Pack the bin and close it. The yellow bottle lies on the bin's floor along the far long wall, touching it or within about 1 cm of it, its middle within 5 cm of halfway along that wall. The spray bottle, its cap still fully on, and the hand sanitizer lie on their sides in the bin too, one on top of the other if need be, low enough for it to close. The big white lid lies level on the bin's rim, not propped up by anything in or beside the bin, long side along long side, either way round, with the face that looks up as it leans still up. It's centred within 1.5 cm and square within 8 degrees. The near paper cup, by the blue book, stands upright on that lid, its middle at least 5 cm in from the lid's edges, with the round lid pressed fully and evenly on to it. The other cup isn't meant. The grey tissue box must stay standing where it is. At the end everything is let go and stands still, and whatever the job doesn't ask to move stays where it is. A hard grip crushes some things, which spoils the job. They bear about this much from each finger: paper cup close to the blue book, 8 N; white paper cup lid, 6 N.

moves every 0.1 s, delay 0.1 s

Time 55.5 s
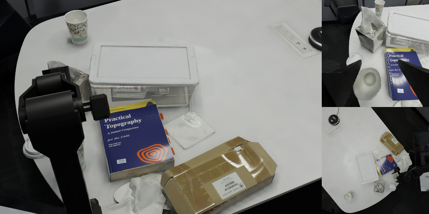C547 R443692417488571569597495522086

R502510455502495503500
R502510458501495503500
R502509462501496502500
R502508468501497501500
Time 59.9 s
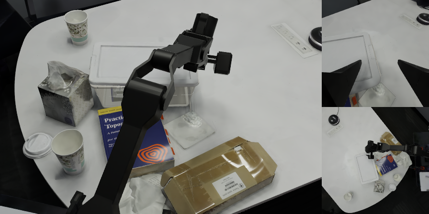C547 R531696470516573566597499478086

hold
hold
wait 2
R501504503
R502510505
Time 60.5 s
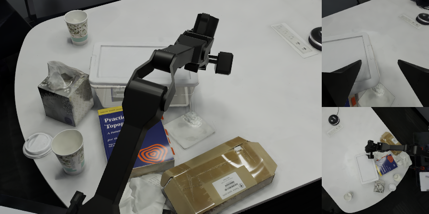C547 R531696471516573566597499477086

R502512506
R502512506
R501511504
R501510503
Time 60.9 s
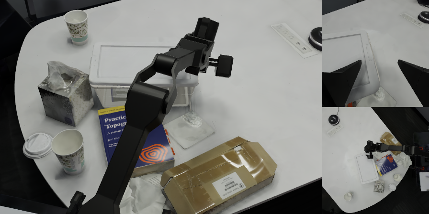C547 R532701473516573566597499477086

R503508501
R504504501
R506502500
R506500500
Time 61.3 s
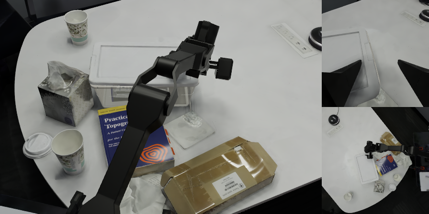C547 R533704473516573566597499477086

R506501499
R506500499
R504500500
R503500500
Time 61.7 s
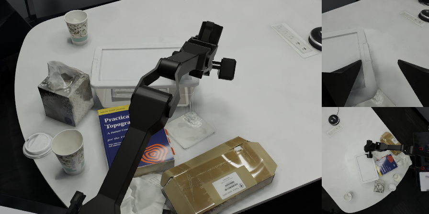C547 R535704473516573566597499477086

R499494499
R497489498
R496487496
R496486495
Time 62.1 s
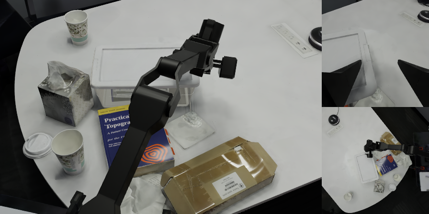C547 R535701473516573566597499477086

R496489493
R497488493
R499493495
R499497499
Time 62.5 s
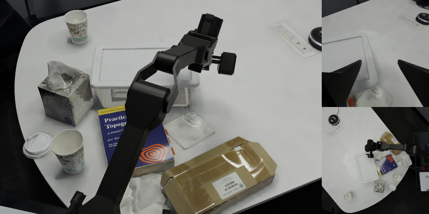C547 R533697471516573566597499478086

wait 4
R498500500
R494500500
R487499500500498500500
R480498500500497500500
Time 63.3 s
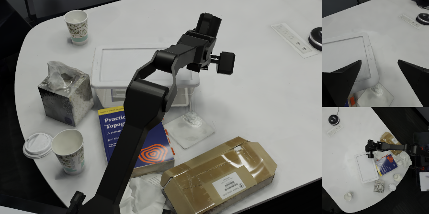C547 R532696470516573566598499478086

R473497499500497500500
R466497497500496500500
R461496495501495500500
R457496493501495500500
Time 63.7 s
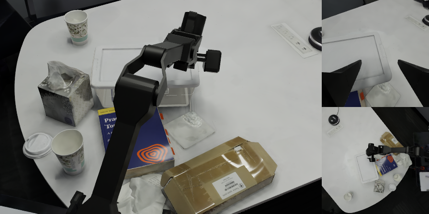C547 R520694470512573567599499484086

R453497489501495500500
R449498485500494500500
R447498480500493500500
R446498476501493500500
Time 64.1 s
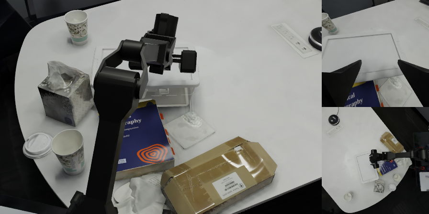C547 R501692465507572569600499492086

R446499471501493500500
R446500466501493500500
R447500461501492500500
R450502457501492501500
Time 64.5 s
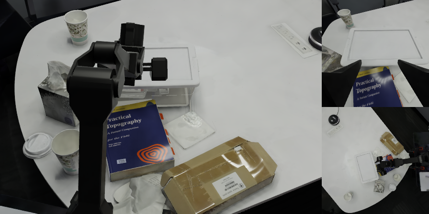C547 R479691453500571570600499502086

R454503453501492501500
R458505450501493500500
R462506448501493500500
R466507447501493500500
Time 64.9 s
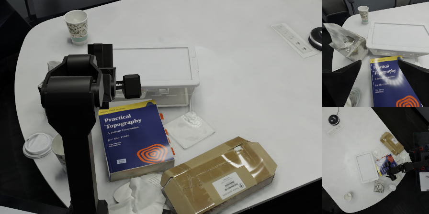C547 R461691434492570571599499513086

R471509446500493501500
R476509448501493501500
R480510449501494501500
R484510451501494500500
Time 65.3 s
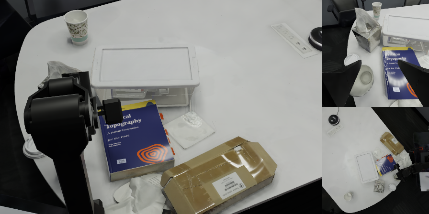C547 R450693413484569571597499523086

R488509455500495500500
R492509460500495500500
R495508465500496500500
R496507470501496501500
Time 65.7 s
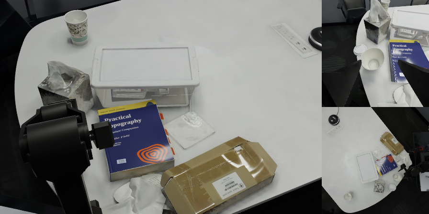C547 R445696396479568570595499530086

R497506476
R498505482500498500500
R499503489
R501501496
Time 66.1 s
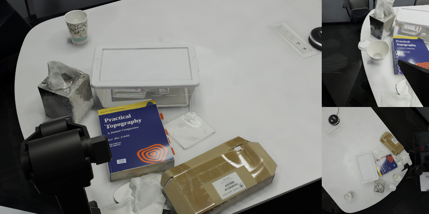C547 R444698388475567570594500533086

hold
hold
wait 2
R499505503
R498510506
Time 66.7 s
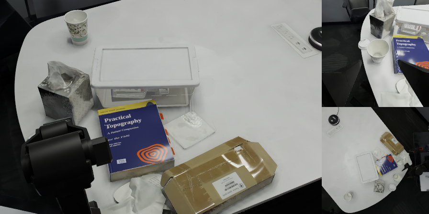C547 R444698387476567570594500533086

R497512508
R497511509
R497511508
R497512508
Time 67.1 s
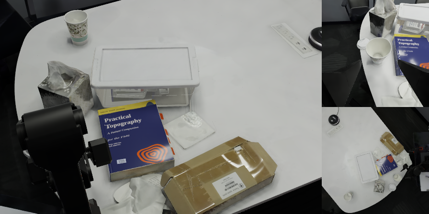C547 R443703390476567570594500533086

R497512508
R497512508
R497512508
R496511508
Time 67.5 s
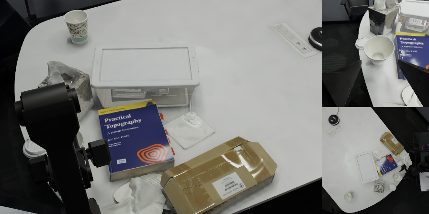C547 R442707393476567570594500533086

R497511508
R498511508
R498507506
R498506505
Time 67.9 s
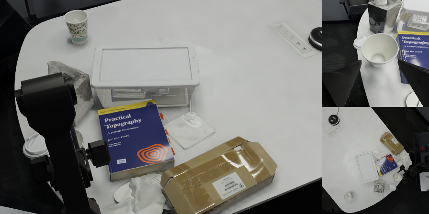C547 R441712396476567570594500533086

R498506506
R497506507
R498503504
R498503503
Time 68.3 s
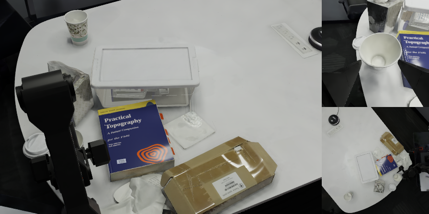C547 R440714398476567570594500533086

R498504505
R498504506
R498504505
R499503503
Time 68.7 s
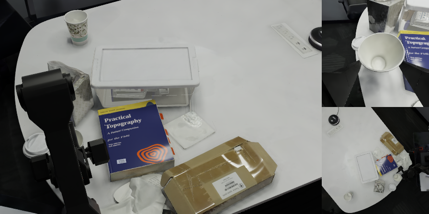C547 R440715399476567570594500533086

R498502503
R498503503
R498503504
R499502505
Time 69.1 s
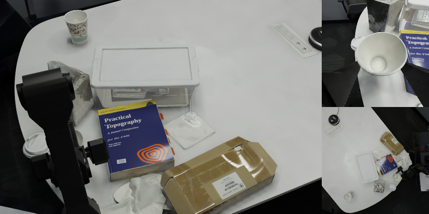C547 R439717401476567570594500533086

R499503504
R498504503
R498503503
R499503503
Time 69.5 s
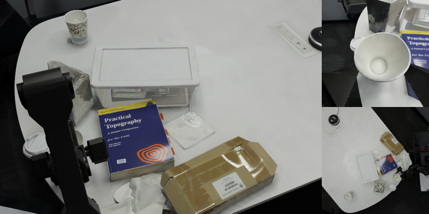C547 R439718402476567570594500533086

R499503504
R499503504
R498502504
R499501501
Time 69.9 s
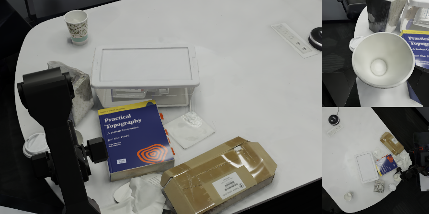C547 R438719404476567570594500533086

hold
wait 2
R500500500500500500491
R500501500500500500491
hold
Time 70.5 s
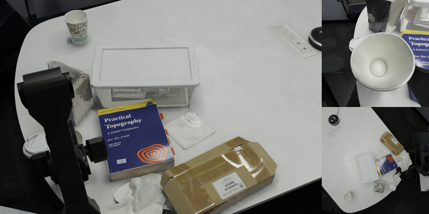C547 R438719404476567570594500533079

hold
hold
hold
R500495500
R501491500
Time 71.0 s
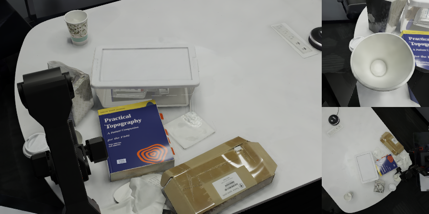C547 R438719404476567570594500533078

R500488499
R500487499
R500486499
R501486499
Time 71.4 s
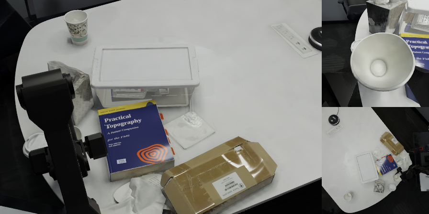C547 R438715404476567570594500533078

R501486498
R501486497
R502486496
R501486496
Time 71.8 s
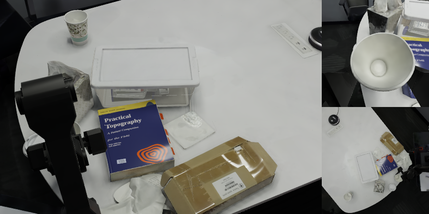C547 R438709403476567570594500533078

R501486497
R501486497
R502486497
R501487497
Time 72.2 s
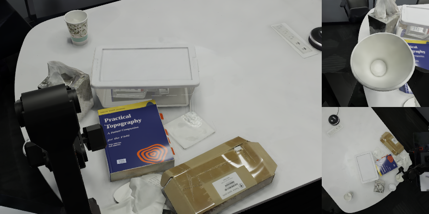C547 R439703402476567570594500533078

R501487496
R501486497
R501486497
R501486497
